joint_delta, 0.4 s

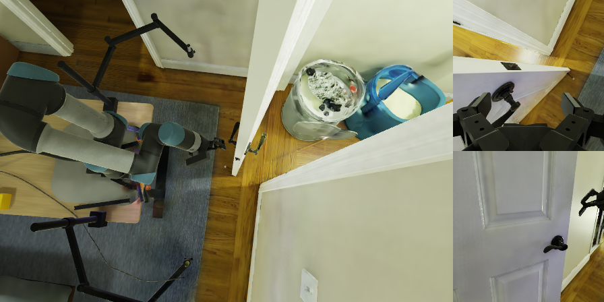R joints -192 -99 128 -147 -86 62, 505 51 238, 49 -3 -87, -84 -30 -45, 85. Camera 564 -143 1323, -1 18 -98, 100 5 0

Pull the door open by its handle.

R559578561245514698500
